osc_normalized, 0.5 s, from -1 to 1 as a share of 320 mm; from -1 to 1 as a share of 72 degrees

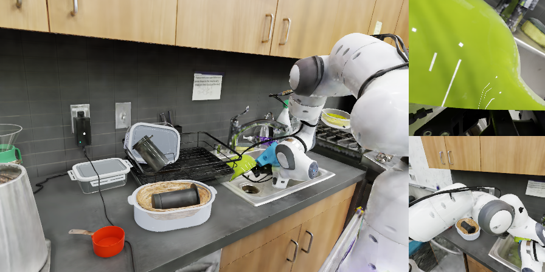R 573 -533 111, 90 -28 -34, -11 -90 43, 20. Camera 29 532 615, 60 -74 -30, -76 -65 8

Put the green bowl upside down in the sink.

[0.018, 0.018, -0.088, -0.110, 0.126, 0.171, 0.10]
